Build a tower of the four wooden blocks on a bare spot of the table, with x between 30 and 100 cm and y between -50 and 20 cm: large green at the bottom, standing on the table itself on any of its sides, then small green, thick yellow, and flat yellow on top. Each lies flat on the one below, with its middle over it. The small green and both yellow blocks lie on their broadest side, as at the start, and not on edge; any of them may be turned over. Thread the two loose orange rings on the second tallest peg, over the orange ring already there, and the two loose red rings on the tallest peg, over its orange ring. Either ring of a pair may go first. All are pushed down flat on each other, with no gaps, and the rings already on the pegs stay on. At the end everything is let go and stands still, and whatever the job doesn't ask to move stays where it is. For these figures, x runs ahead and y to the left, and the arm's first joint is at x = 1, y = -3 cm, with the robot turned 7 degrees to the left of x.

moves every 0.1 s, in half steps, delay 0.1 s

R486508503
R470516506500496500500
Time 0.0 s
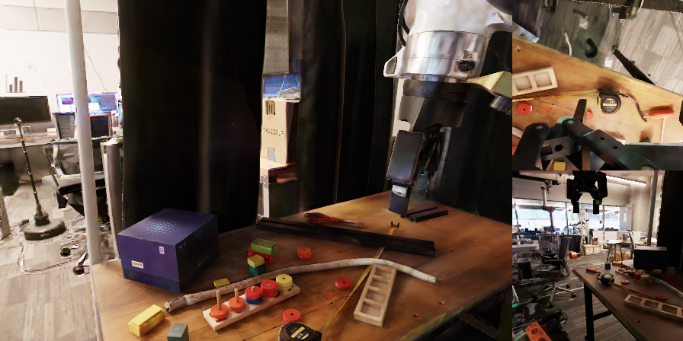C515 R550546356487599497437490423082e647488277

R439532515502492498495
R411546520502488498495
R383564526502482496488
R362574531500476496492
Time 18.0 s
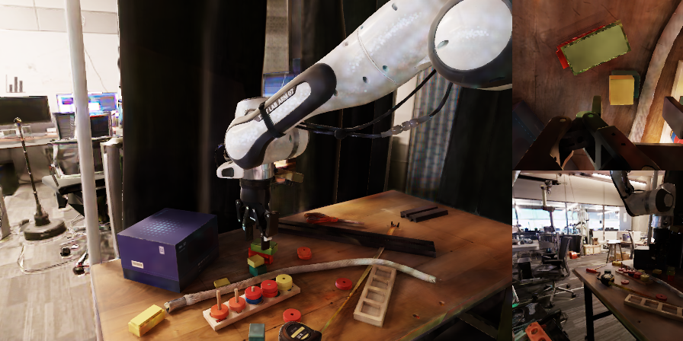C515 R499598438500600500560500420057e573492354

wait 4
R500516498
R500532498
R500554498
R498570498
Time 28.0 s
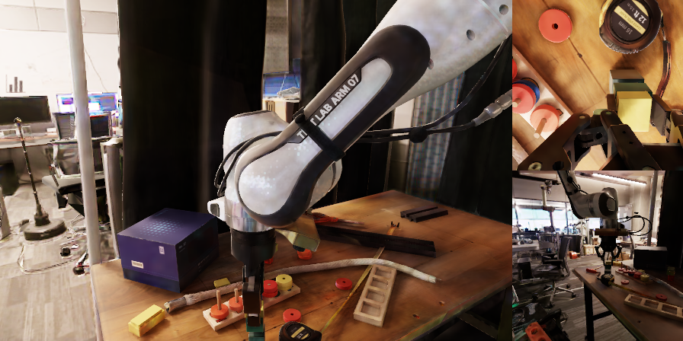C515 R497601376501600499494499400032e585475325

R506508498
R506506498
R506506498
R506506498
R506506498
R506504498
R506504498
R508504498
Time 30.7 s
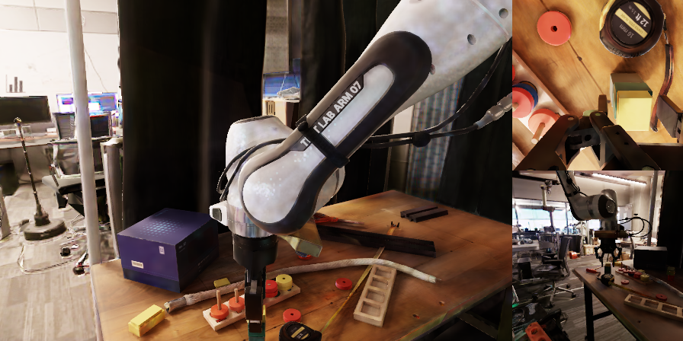C515 R498603376500600500494500400049e585475325

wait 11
R500484500
R500468500
R496442510500504500500
R491420520500508500500
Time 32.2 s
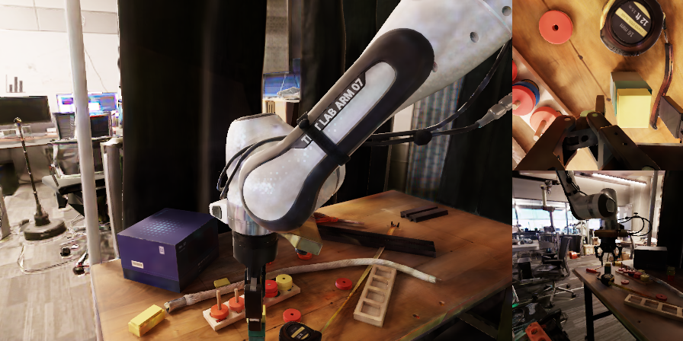C515 R498600376500600501494501400052e586474325

R473430561498530500500
R457452596498550498500
R448486622496568498500
R439516631496576498500
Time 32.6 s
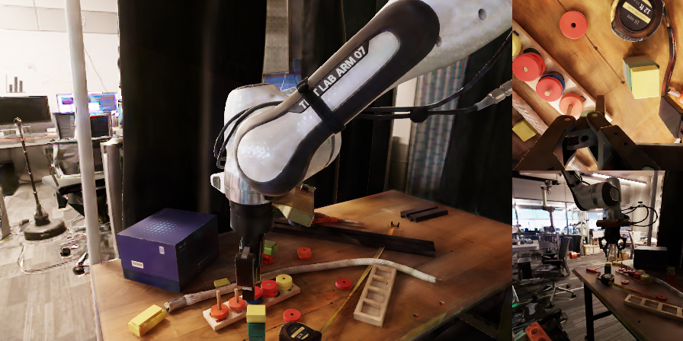C515 R495590383498600502478501402052e587474325

R433536631494582496500
R429546629494584496500
R428546627494584496500
R426546626494582496500
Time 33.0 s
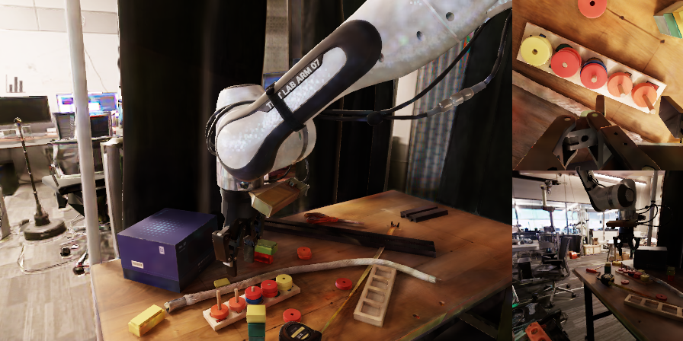C515 R489592401498600502441500419052e579479334

R430548617494572496500
R433552607494562498500
R442560583494548498500
R449564563494536500500
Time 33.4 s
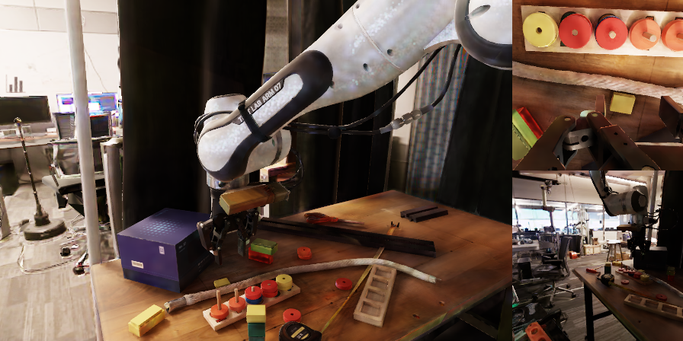C515 R482597420500600503414501448052e568489343

R458560538494522500500
R467552520494512500500
R474538509494506500500
R478526505494504500500
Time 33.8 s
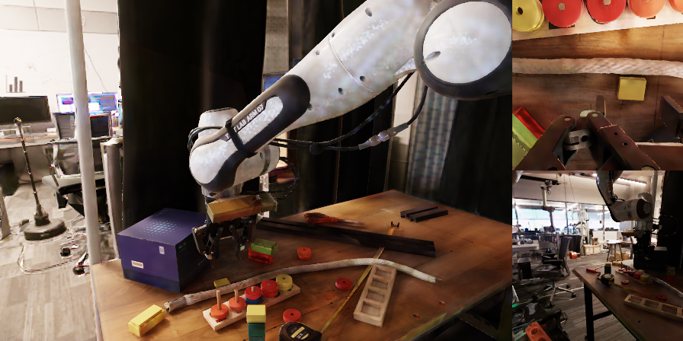C515 R480603424501600503411502455052e563494347

R480518503494504502500
R482516501494502502500
R484516499494502502500
R486516497494502500500
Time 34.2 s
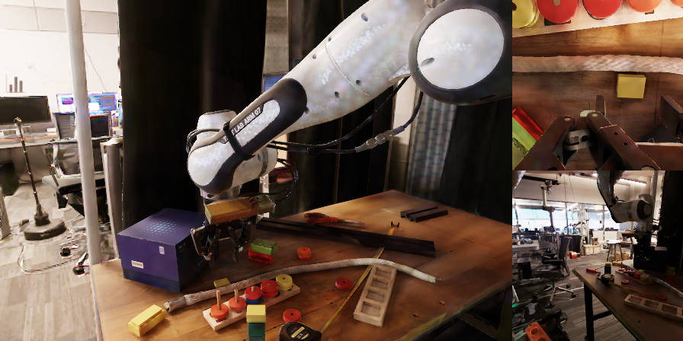C515 R478603425500600502410501457052e562496348

R488516499
R492512500
R494506500
hold
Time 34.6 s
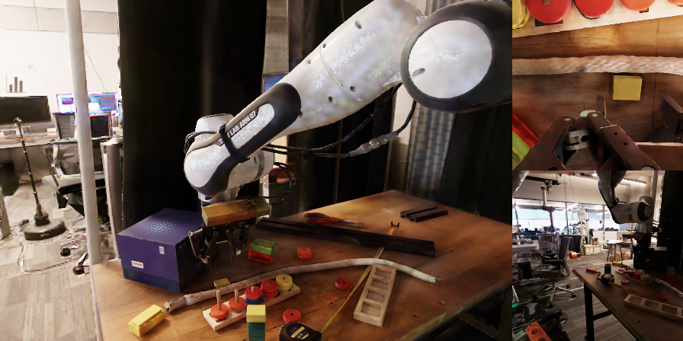C515 R477606425500600500409500458052e561497349

hold
R502496498
R504496498
R504498498
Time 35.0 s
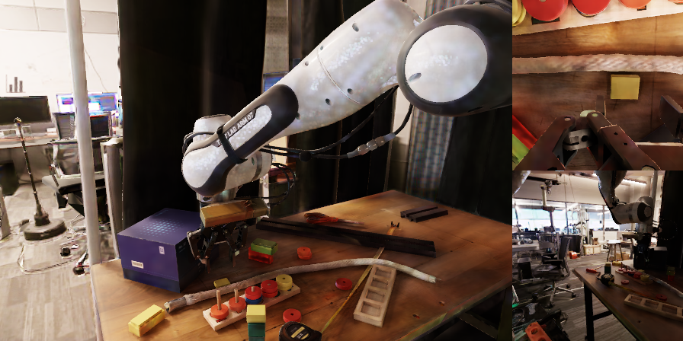C515 R476606425501600500410501457052e560498349

R504498498
R504498498
R502498498
R502498496
R502498496
R502498496
R502498496
R502498496
R502498496
R502498496
R502498498
R502518498
R502538498500502500500
R502554498
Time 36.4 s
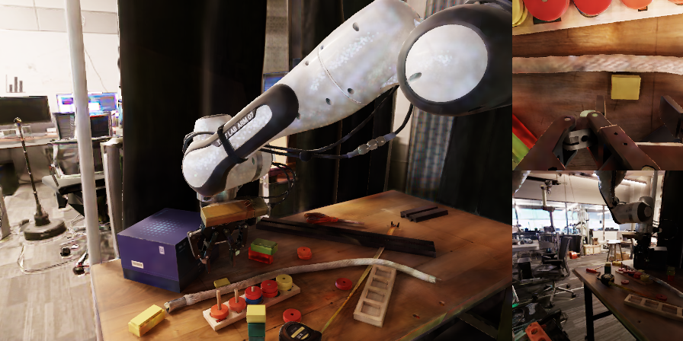C515 R477606424501600499410501457052e560498349

R496566504
R490560509
R485552513
R483536513504502504500
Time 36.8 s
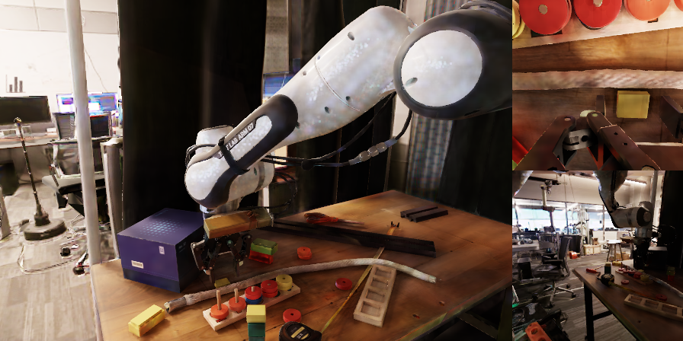C515 R479613423503600498410502457052e560499350

R483524513504502504500
R483516513504502504500
R483514513504502504500
R483514513504502504500
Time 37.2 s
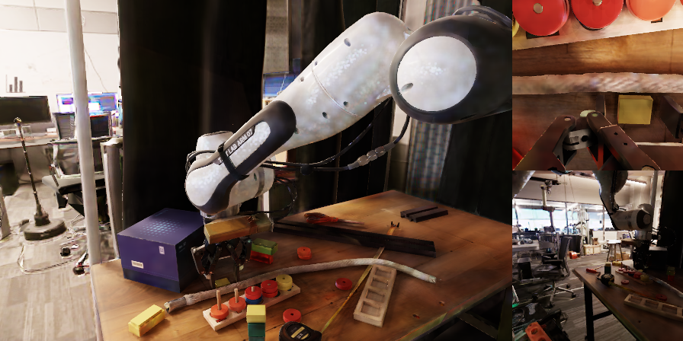C515 R479614423503600498409501458052e559500350

R483514513504502504500
R485514511
R490512509
R492506508
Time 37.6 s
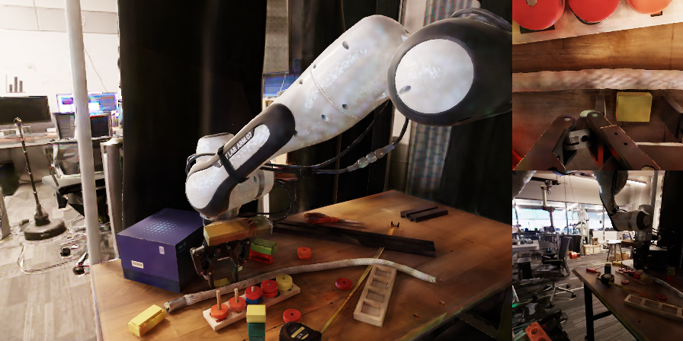C515 R478616424501600499409501458052e558501351

R494500506
R494496504
R498496502
hold
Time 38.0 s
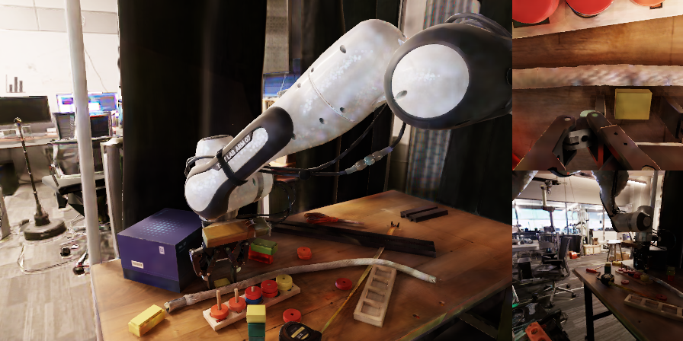C515 R477616425500600500409500458052e558502351

hold
hold
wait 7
R502500498500500500460
R502500498500500500460
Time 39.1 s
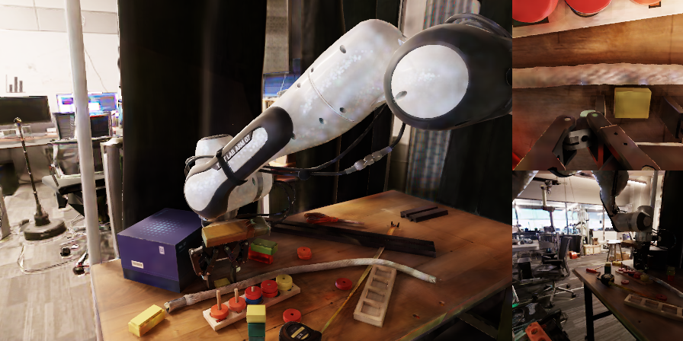C515 R477616425500600500409500458050e558502351

R500500498500500500460
R502500498500500500461
R502500500500500500469
R502500500500500500469
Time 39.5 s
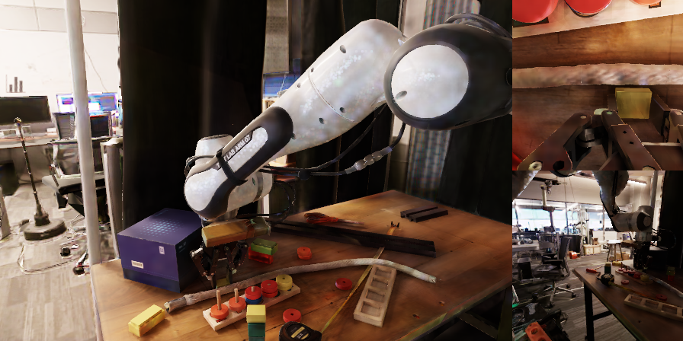C515 R477616425500600500409500458031e558502351

R502500500500500500469
R502500500
R502500500
R502500500
R502500500
R502482498
R502464500
R504428490500504500490
R509396480500506500490
R525382443500518500490
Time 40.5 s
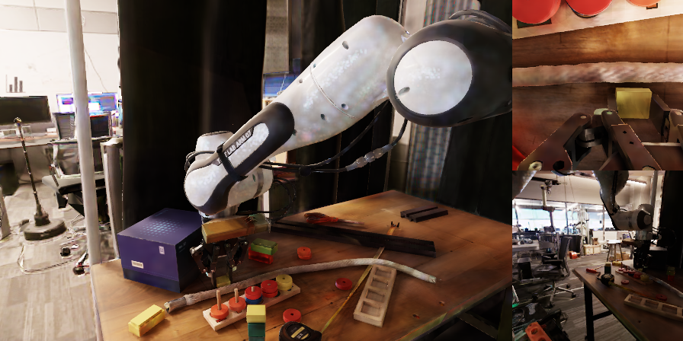C515 R477613425500600499409500459031e559500350

R541380406500526500490
R561404365502536498490
R576426340502542498490
R588444334502544498490
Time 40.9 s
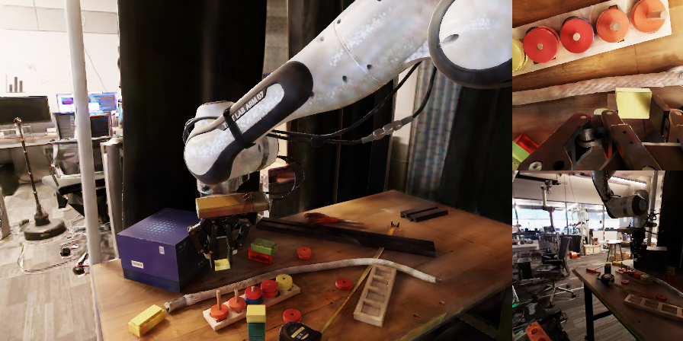C515 R479597414500600498404499472031e566490342

R592454342504544498490
R587464364506538500490
R580468380508532502490
R567478403508524502490
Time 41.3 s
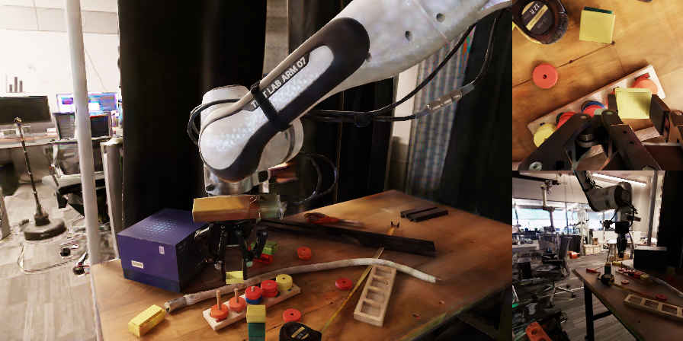C515 R490591388502600496400502495031e579478329

R556484419508518504490
R541496444508510504490
R530504463508506504490
R517504483508502504490
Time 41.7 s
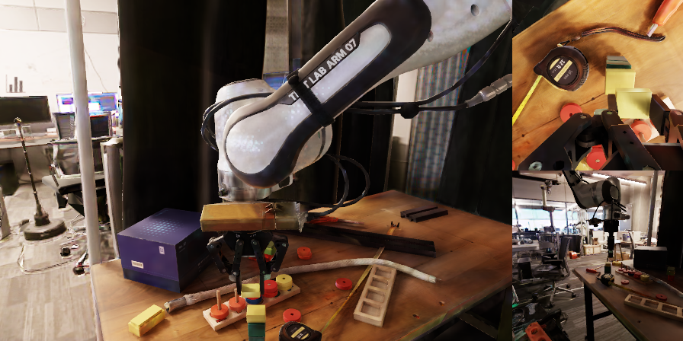C515 R496590378502600496400502502031e587474323

R508502494508500504490
R502496500508500504490
R500494502508500504490
R498492504508500504490
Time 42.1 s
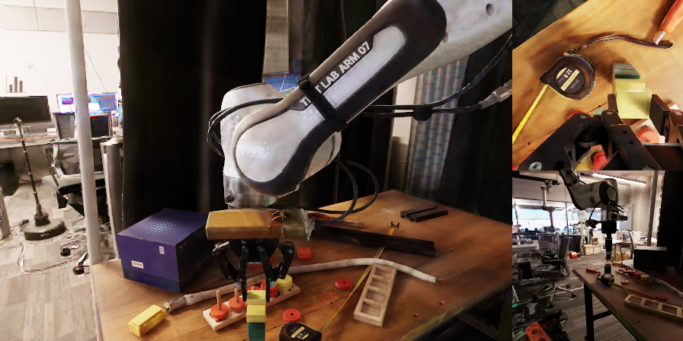C515 R498591376502600497400502503031e589473322

R498492504508498504490
R500492502506498504490
R500494500
R502496500
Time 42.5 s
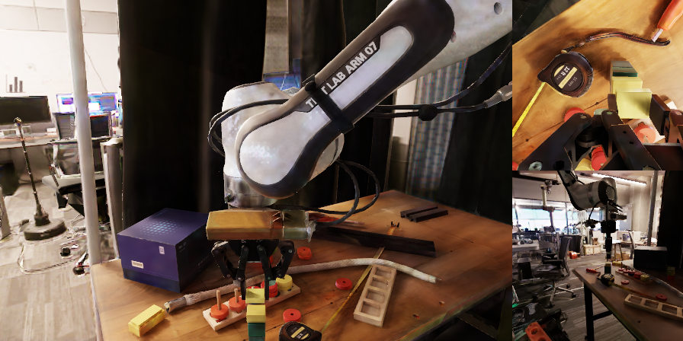C515 R497590376500600500400500503031e590473322

hold
R502502504
R500502504
R500502504
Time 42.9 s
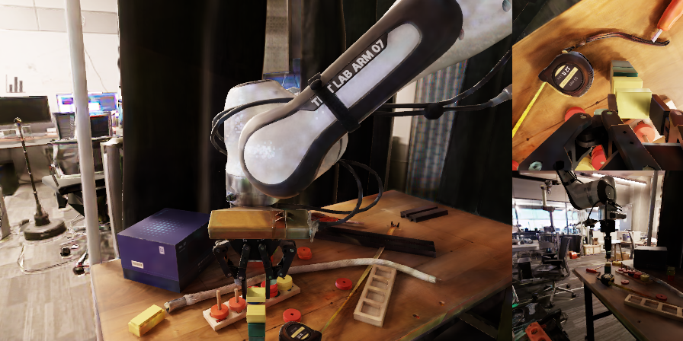C515 R498590376500600500400500503031e591473321

hold
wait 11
R498510502
R498518500
R496524502
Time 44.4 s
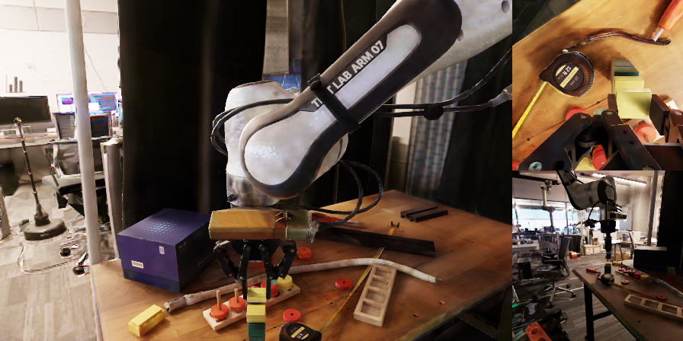C515 R498591377500600500400500503031e590473321

R498530500
R498526500
R500522498
R500514498
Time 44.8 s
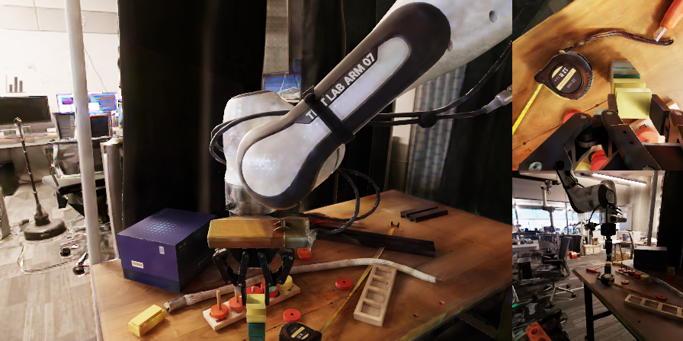C515 R497594377500600500400500503031e589473322

R502508498
R502506496
R502504496
R502504496
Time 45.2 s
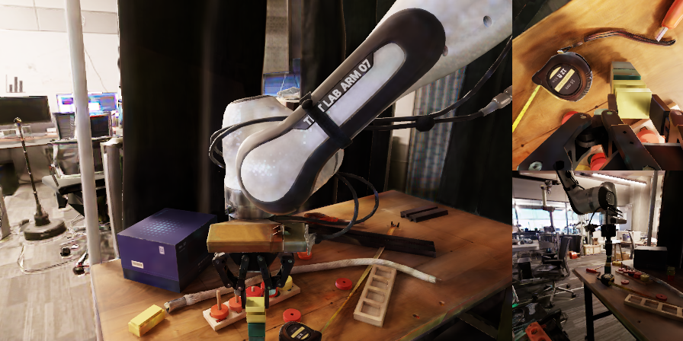C515 R497595377500600500400500503031e588474323

R502504496
R502506496
R502506496
R502504496
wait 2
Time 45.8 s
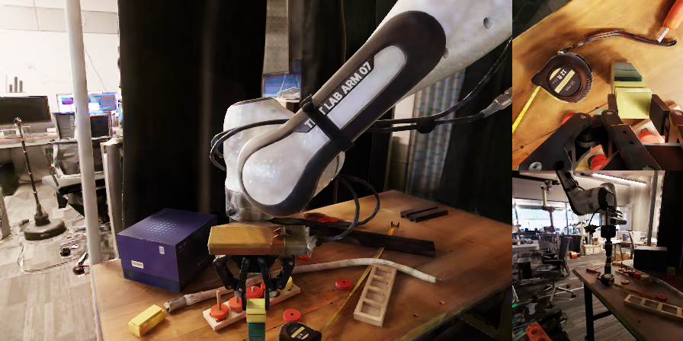C515 R497596377500600500400500503031e588474323

hold
hold
R500498498498500500525
R500498498498500500525
R500498498498500500525
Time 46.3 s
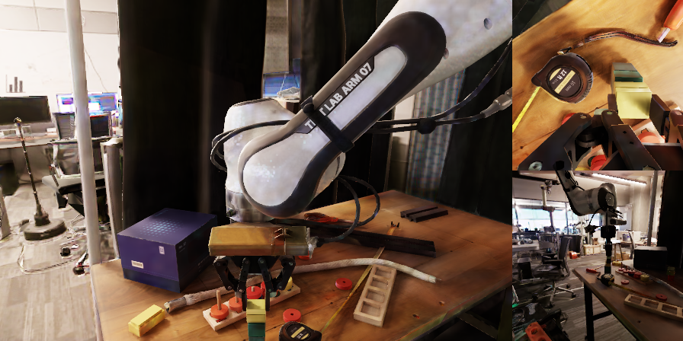C515 R497596377500600500400500502034e588474323

R500498498498500500517
R500498498498500500508
hold
hold
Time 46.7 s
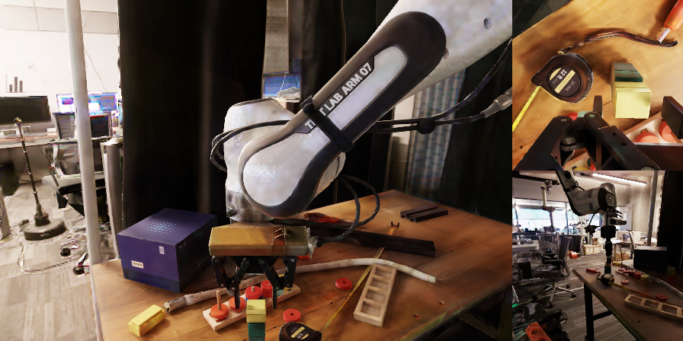C515 R497596377500600500400500502055e588474323

hold
hold
hold
hold
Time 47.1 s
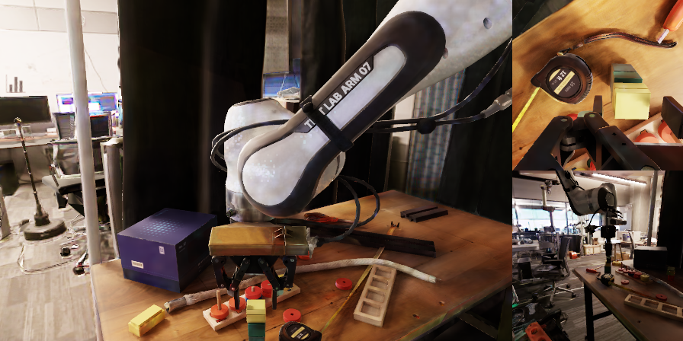C515 R497596377500600500400500502055e588474323

hold
hold
hold
hold
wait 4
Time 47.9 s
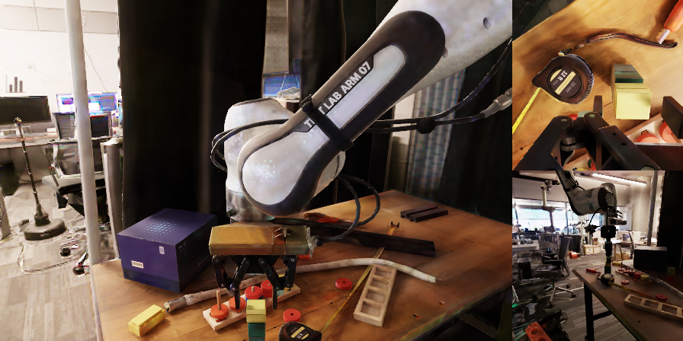C515 R497596377500600500400500502055e588474323

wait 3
R500482500
R500464500
R512452533500506500500
R527448563502512500500
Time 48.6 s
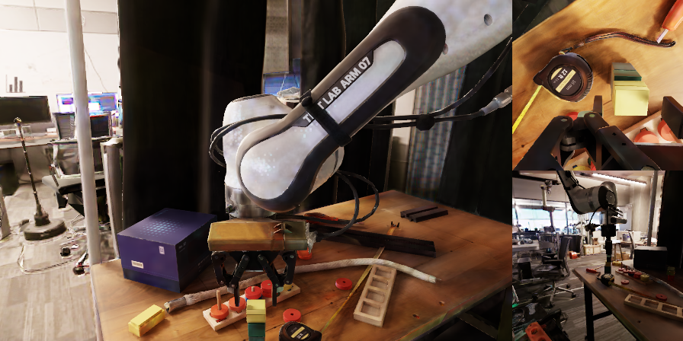C515 R497594377501600499400501503055e588474323

R545468606502522500500
R557490637502532500500
R564512653500540500500
R562526659500544498500
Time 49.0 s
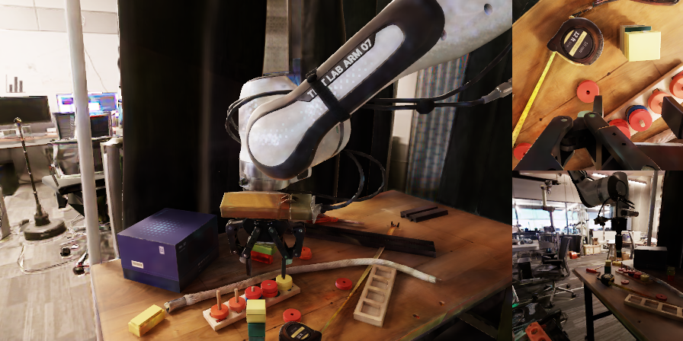C515 R506588394499600500401499517055e590474325

R556536661500550498500
R550540663500552498500
R546542665500556498500
R544542666500556496500
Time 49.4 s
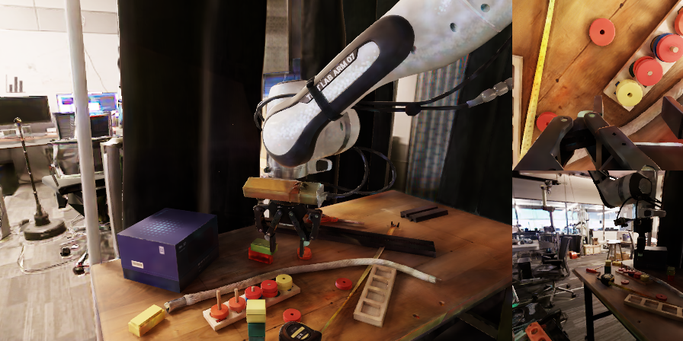C515 R515590415499600499407499537055e587476332

R544540664500554496500
R542540660500550496500
R537540648500544496500
R533540634500536496500
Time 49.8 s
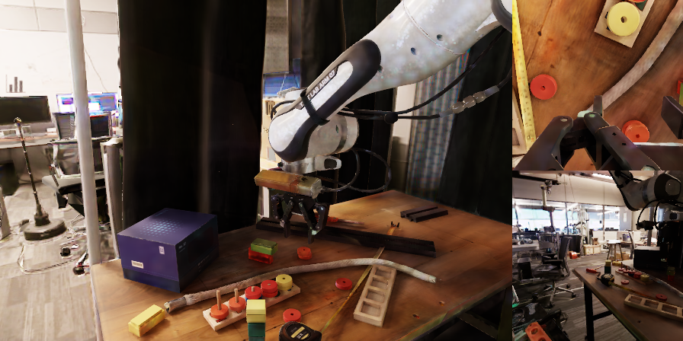C515 R525595440498600499421499561055e581482343

R524540613500528496500
R517542595500522496500
R509542569500516496500
R503542550500512496500
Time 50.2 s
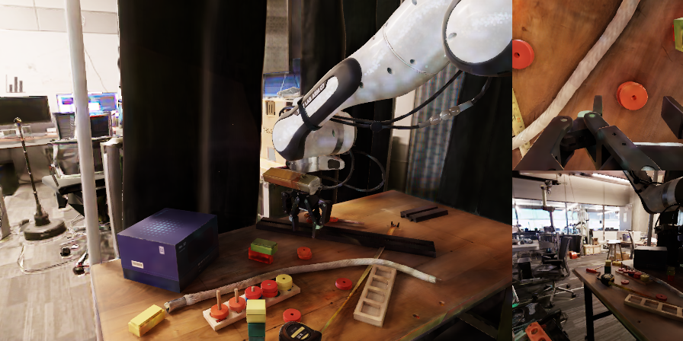C515 R530599454498600499428499569055e577488351

R498532532502508496500
R497522520502506496500
R495514514502506496500
R497510512502506496500
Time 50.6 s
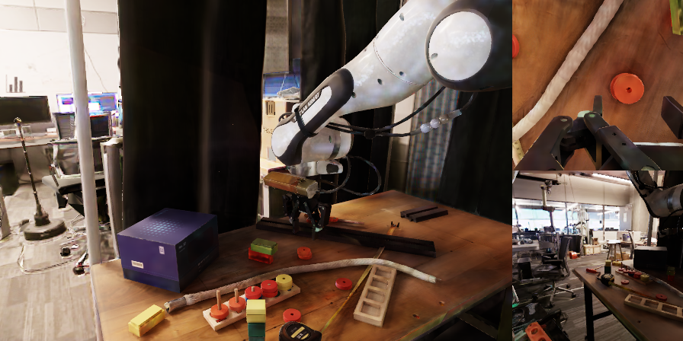C515 R530601456499600499428500570055e576491354

R497510510502506496500
R500512508502504496500
R500512508
R500510506
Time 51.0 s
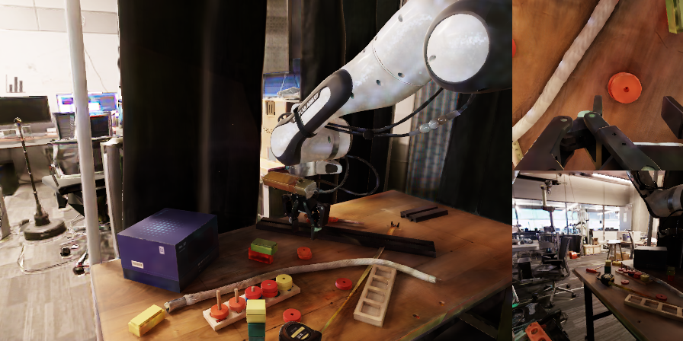C515 R530602457499600499429500571055e575492355

R500506506
hold
hold
R504498502
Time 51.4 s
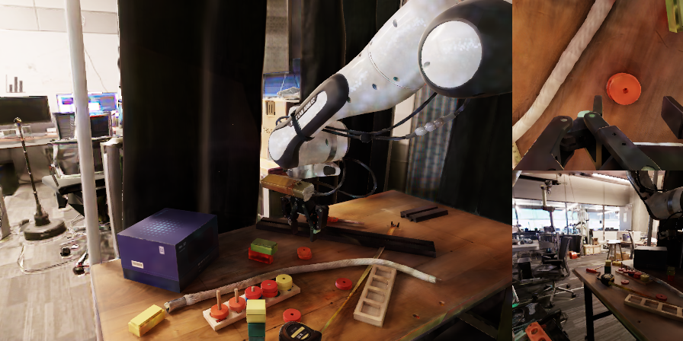C515 R529603457500600499430500571055e574493355

R504498500
hold
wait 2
R502518498
R500536498
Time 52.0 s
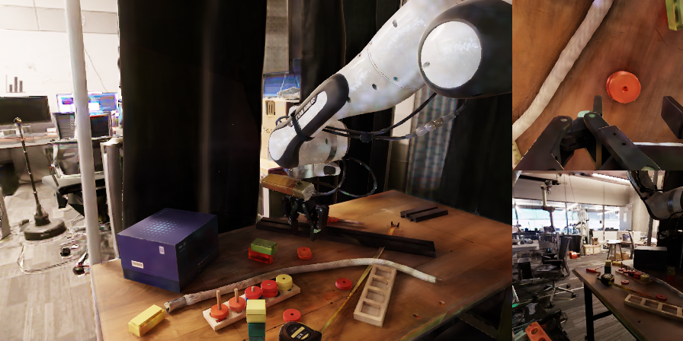C515 R530603458500600500430500571055e574493355

R500554498
R500566498
R498558498
R494546496
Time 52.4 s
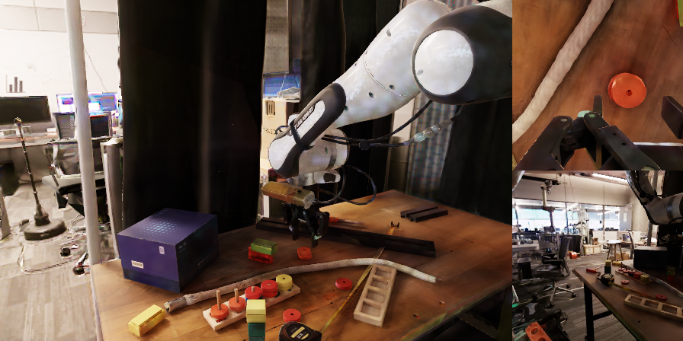C515 R531610458502600500430501571055e572495357

R492526496
R490514494
R490506494498500506500
R490504494498500506500
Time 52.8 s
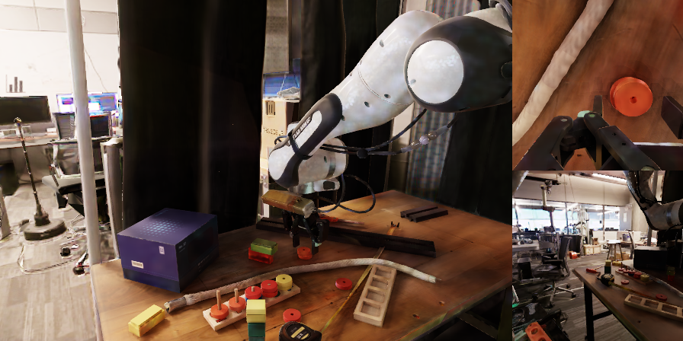C515 R531613458503600500430502571055e571496358

R490504494498500506500
R490504494498500506500
R492504494498500506500
R496504496
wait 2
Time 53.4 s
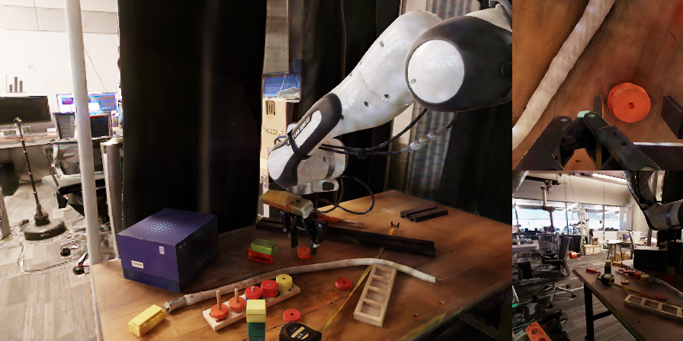C515 R530613458501600500430501572055e572496358

hold
hold
hold
hold
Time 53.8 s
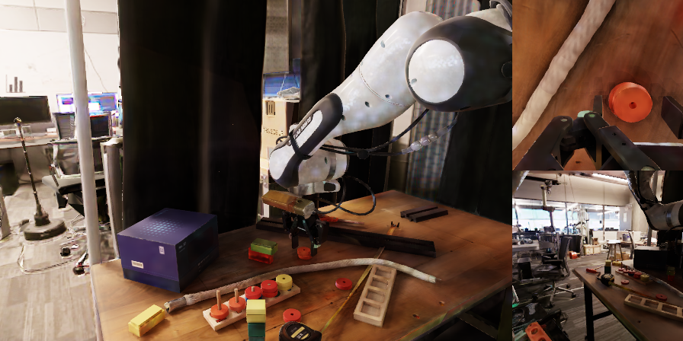C515 R530614458500600499430500571055e572496358

hold
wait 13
R500500500500500500460
R500500500500500500460
R500500500500500500460
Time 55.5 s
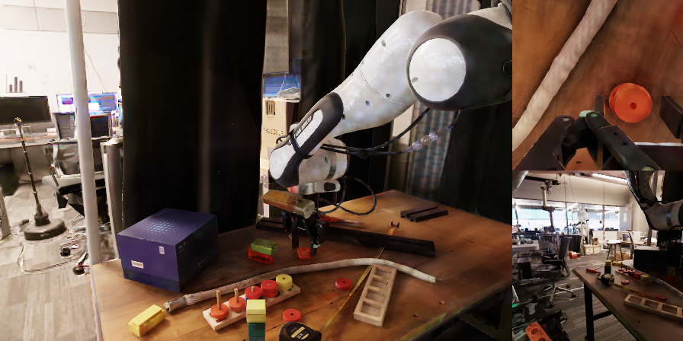C515 R530613457500600499430500571048e572496358

R500500500500500500460
R500500500500500500465
R500500500500500500465
R498500500500500500465
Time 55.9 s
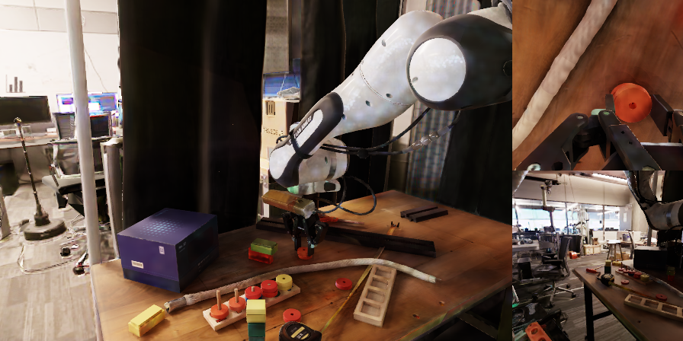C515 R530613457500600499430500571035e572496358

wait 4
R500482502
R500466502
R492438492
R487416479
R465414442498496496490
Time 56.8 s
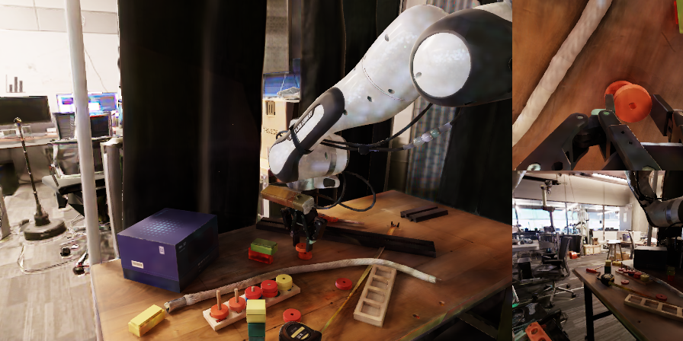C515 R528609458498600501429498571035e573494356

R444422411498492494490
R430446382498490494490
R423468368498488492490
R423482364498486492490
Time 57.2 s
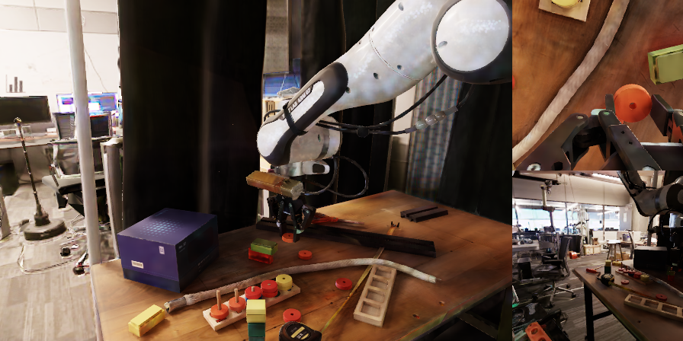C515 R515598444496600500425497566035e574488348

R425488366500486492490
R428488376500488492490
R432488386502488494490
R441488403504492494490
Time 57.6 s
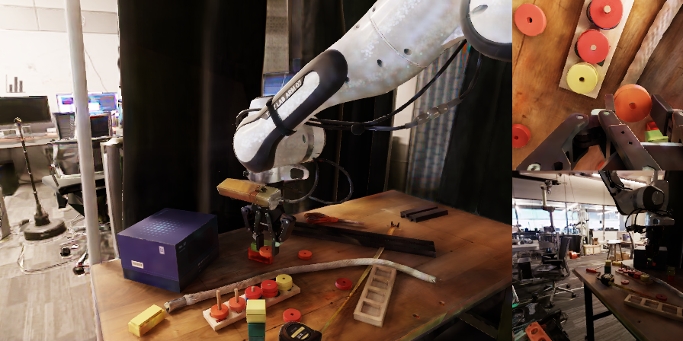C515 R502597426498600498420499560035e573484341

R448492417504494494490
R459496436504496494490
R466502450504498496490
R480508469506500496490
